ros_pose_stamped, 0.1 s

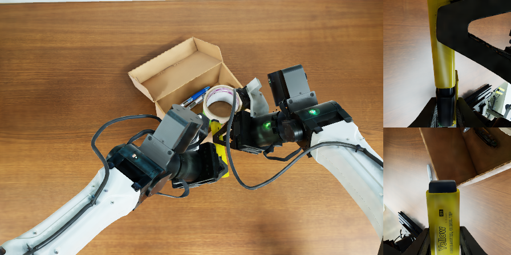R 289 -45 162, 8 73 -68, 2 -68 -73, 23. L 228 -38 162, 10 -67 -73, 4 -73 68, 15. Camera 30 33 916, 36 -2 -93, -3 -100 1
right_pose: {position: {x: 0.2893, y: -0.0455, z: 0.1622}, orientation: {x: -0.917, y: 0.007, z: -0.041, w: 0.397}}
right_gripper: {position: 0.0235}
left_pose: {position: {x: 0.2279, y: -0.0381, z: 0.1622}, orientation: {x: 0.930, y: 0.039, z: 0.040, w: 0.364}}
left_gripper: {position: 0.0152}

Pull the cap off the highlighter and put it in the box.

right_pose: {position: {x: 0.3290, y: -0.0551, z: 0.1748}, orientation: {x: -0.920, y: 0.020, z: -0.088, w: 0.382}}
right_gripper: {position: 0.0000}
left_pose: {position: {x: 0.1903, y: -0.0455, z: 0.1609}, orientation: {x: 0.927, y: 0.012, z: 0.002, w: 0.376}}
left_gripper: {position: 0.0000}
